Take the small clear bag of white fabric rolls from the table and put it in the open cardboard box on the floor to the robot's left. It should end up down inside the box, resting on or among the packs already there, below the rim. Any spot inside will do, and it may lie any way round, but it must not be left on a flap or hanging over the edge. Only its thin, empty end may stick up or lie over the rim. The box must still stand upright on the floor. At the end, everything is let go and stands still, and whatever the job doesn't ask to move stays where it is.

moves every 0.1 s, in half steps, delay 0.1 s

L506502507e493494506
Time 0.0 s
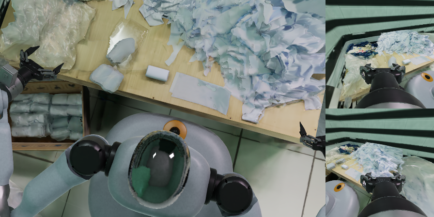C579 R616876309488557582599500514102e576839171 L398880368546560566581503441102e368848230

L522510522499504502500e479482523
L546522540496508507500e459464553
L570536553494510508500e446448578
L593556554490514509500e442438602
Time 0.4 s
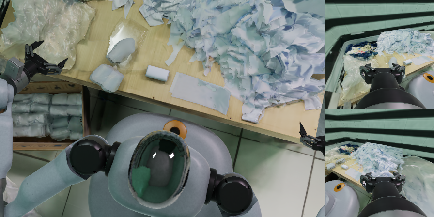C579 R616876309488557582599500514102e576839171 L408885378546563563578505438102e361841243

L608578547486514509500e444438622
L618594532482514510500e454442638
L624608510480514511500e468450645
L617614489480514513500e482462642
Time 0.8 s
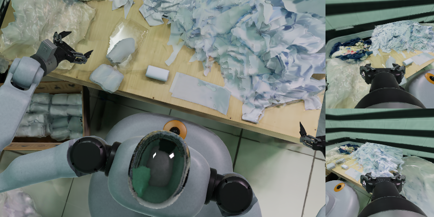C579 R616876309488557582599500514102e576839171 L430904385545573551573503432102e353831268

L604612471480514513500e496474630
L585598461482510510500e504486614
L563576463485508508500e508494586
L538548470491506506500e506498552
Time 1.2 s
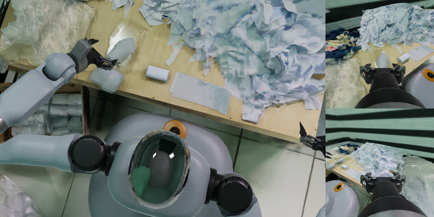C579 R616876309488557582599500514102e576839171 L445921379542581541568501427102e352828287

L515520486e503500522
L507506494
hold
hold
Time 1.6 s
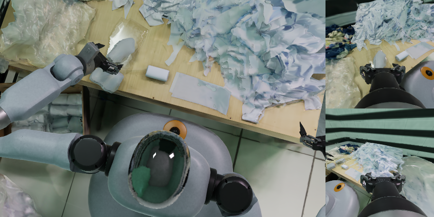C579 R616876309488557582599500514102e576839171 L447922378542582540568501427102e353827292

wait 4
L503510503
L506520507
L507528511
L505528511
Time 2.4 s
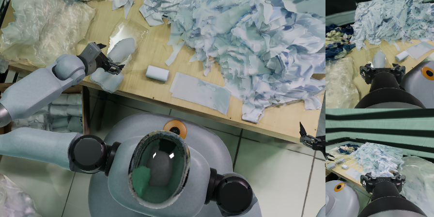C579 R616876309488557582599500514102e576839171 L448926379542582540568501426102e354828295

L505528511498500500500
L503526512
L503526512
L505528511
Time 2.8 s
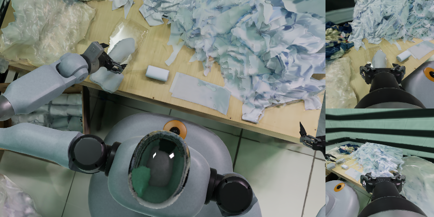C579 R616876309488557582599500514102e576839171 L450931381542582539567500426102e355828301

L505528511
L505528511498502500500
L503528514
L503526514e513490536
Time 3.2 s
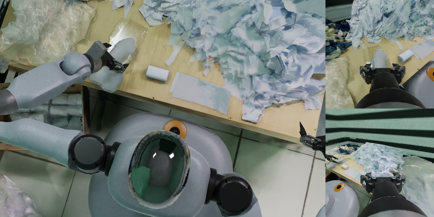C579 R616876309488557582599500514102e576839171 L452936383543582538567500425102e357828307

L502522510e514486532
L503516512
L500508508500498500460
L499502506500500500460
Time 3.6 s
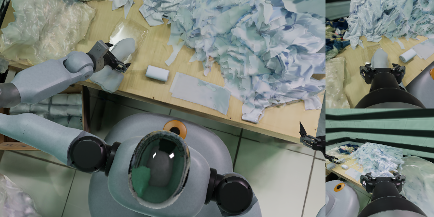C579 R616876309488557582599500514102e576839171 L453940384543582538567499426093e359827312

L497500505500500500460
L497500503502500500460
L497500503502500500460
L496500501500498500460
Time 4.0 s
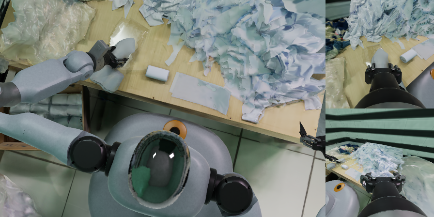C579 R616876309488557582599500514102e576839171 L453940385543582538567499426056e359827312

L498500500500500500460
L498500500500500500460
L498488500
L499476502
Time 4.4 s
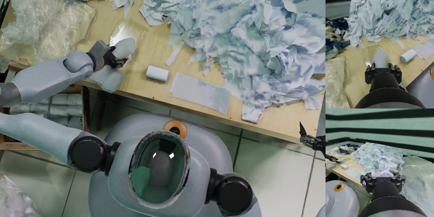C579 R616876309488557582599500514102e576839171 L452940385542582538567499426056e359827311

L505466503
L507462503
L506464501
L507464503
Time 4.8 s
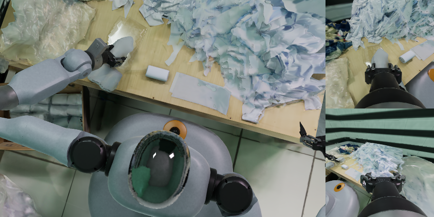C579 R616876309488557582599500514102e576839171 L452934385542582538567499426055e357827308

L507464503
L507464503
L507474503
L507486503
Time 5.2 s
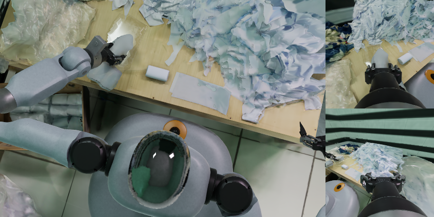C579 R616876309488557582599500514102e576839171 L452928385542582538567499426055e356827305

L504496501
L504496499
L504496499
hold
hold
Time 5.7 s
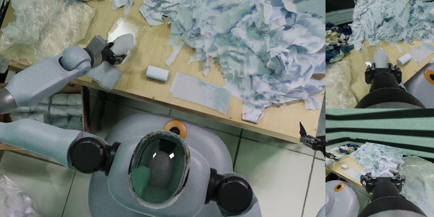C579 R616876309488557582599500514102e576839171 L452927385543582538567499426055e356827304

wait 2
L497498503502498500490e499500496
L486496509506490499490e494502485
L469492518512482497490e491506469
L454488521516474496490e488508456
L436484523518464496490e487510444
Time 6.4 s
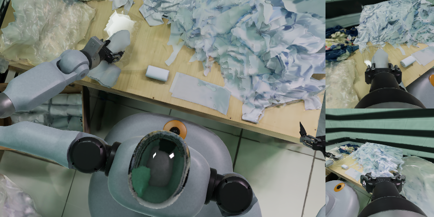C579 R616876309488557582599500514102e576839171 L446925389539577550576504435055e355828298

L423480520519456493490e486514431
L408474511521448493490e488516423
L391474499519440492490e490518414
L380476479516436490490e495520411
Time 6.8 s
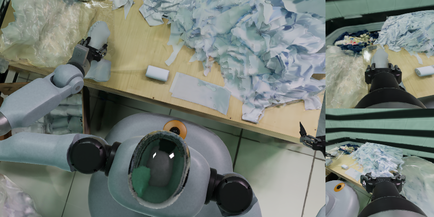C579 R616876309488557582599500514102e576839171 L426919394518566573595507470055e352831283

L372480460514434491490e501520407
L372488438510432491490e506520410
L378496418504430491490e510522413
L393504402502434489490e514522419
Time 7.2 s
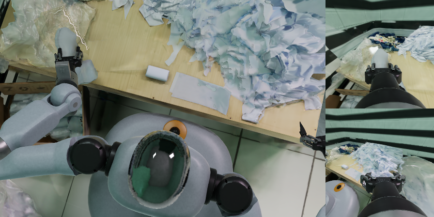C579 R616876309488557582599500514102e576839171 L398916382482560578598502521055e353835265

L410508398499440488490e518518426
L429514398495448489490e518516436
L448512410496456491490e517514449
L467512428496468493490e512512464
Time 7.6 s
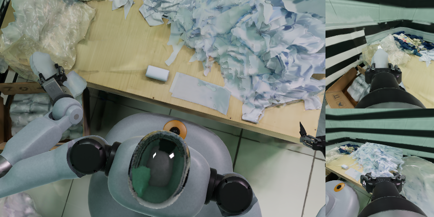C579 R616876309488557582599500514102e576839171 L381918362457563565582496558055e356839252

L484508457497482497490e508508480
L495504481498492499490e503504493
L501502496
hold
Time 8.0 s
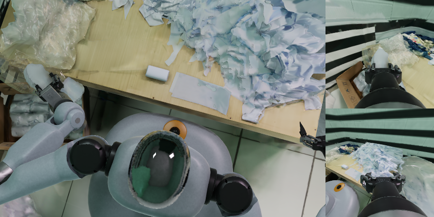C579 R616876309488557582599500514102e576839171 L379918357453564560576495564055e357841248

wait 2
L484522493498494499490e501510498
L445578476492476494490e509538494
L409646452484456485490e517572494
L403694430479446480490e527596500
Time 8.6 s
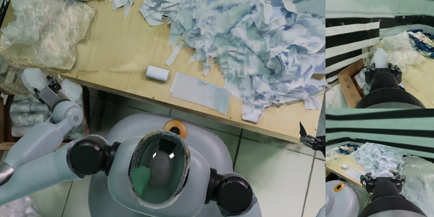C579 R616876309488557582599500514102e576839171 L371933352449571549565495576055e359848248

L426704421477448481490e531602509
L460680427480456484490e529590518
L483618455488472491490e521562518
L493550481493490497490e509526510
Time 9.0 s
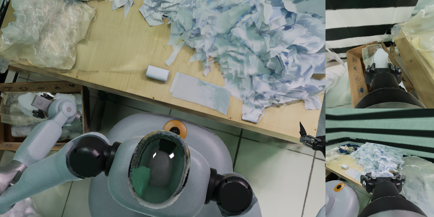C579 R616876309488557582599500514102e576839171 L361968338447582523539499592055e364863250

L497512495
hold
hold
L496500499
